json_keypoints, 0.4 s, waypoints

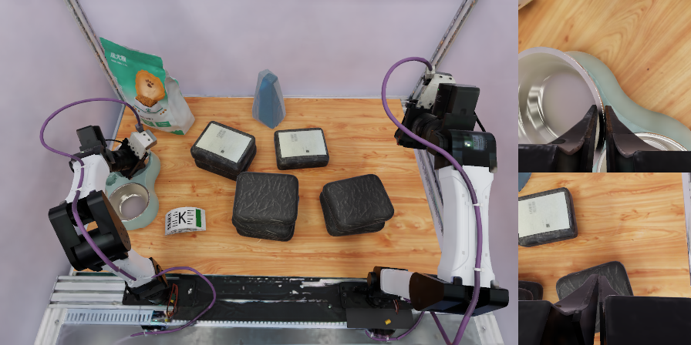R 317 -318 340, 79 1 -62, -7 -99 -11, 0. L 366 395 116, 61 -37 -70, -70 -67 -25, 8. Camera -156 6 947, 51 2 -86, 2 -100 -1
{"right": {"points": [223.0, -319.0, 414.5, 318.0, -307.6, 341.5, 316.6, -327.4, 339.2]}, "left": {"points": [292.8, 439.1, 200.5, 356.1, 385.5, 112.6, 375.6, 404.5, 119.6]}}

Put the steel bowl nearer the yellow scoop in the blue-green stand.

{"right": {"points": [222.9, -318.9, 414.5, 318.1, -307.5, 341.6, 316.6, -327.4, 339.3]}, "left": {"points": [303.0, 453.5, 181.8, 372.6, 404.1, 96.8, 386.2, 417.7, 102.4]}}
